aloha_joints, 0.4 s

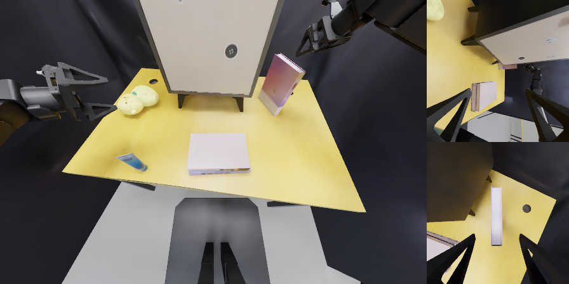R joints -83 50 76 -78 -83 -7 67, 709 -311 298, 48 18 -86, 35 -94 0, 78. L joints -2 -66 6 109 134 16 -46, 506 326 273, 56 -75 -33, -1 -41 91, 99. Torso joints 88. Base. Camera 221 24 503, 50 0 -87, 0 -100 0
[-0.027, -1.154, 0.102, 1.906, 2.340, 0.285, -0.806, 0.99, -1.457, 0.870, 1.327, -1.355, -1.448, -0.114, 1.175, 0.78, 0.088, 0.000, 0.000, 0.000]

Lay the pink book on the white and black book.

[-0.027, -1.154, 0.102, 1.906, 2.340, 0.285, -0.806, 0.99, -1.454, 0.835, 1.340, -1.304, -1.431, -0.096, 1.127, 0.65, 0.088, 0.000, 0.000, 0.000]
